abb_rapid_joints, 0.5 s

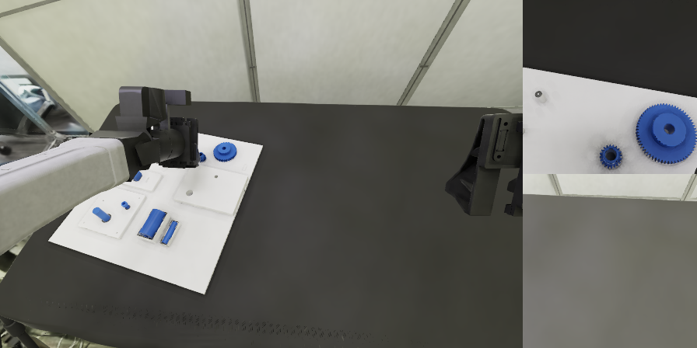R joints 1 71 72 -41 0 0, 338 -246 238, 76 1 -65, 2 -100 0, 73. L joints -3 117 83 -10 0 0, 520 219 66, 72 -5 -70, -6 -100 0, 36. Camera 161 7 526, 57 8 -82, 4 -100 -6
T_ROB_R: MoveAbsJ [0.7,71.5,71.6,-40.8,0.2,-0.2], vmax, fine, tool0;
T_ROB_R: g_MoveTo 73.4;
T_ROB_L: MoveAbsJ [-3.3,117.3,83.3,-10.3,0.4,0.1], vmax, fine, tool0;
T_ROB_L: g_MoveTo 35.6;

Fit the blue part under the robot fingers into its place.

T_ROB_R: g_MoveTo 73.5;
T_ROB_L: MoveAbsJ [-3.2,123.1,91.1,-12.3,0.7,0.2], vmax, fine, tool0;
T_ROB_L: g_MoveTo 35.2;
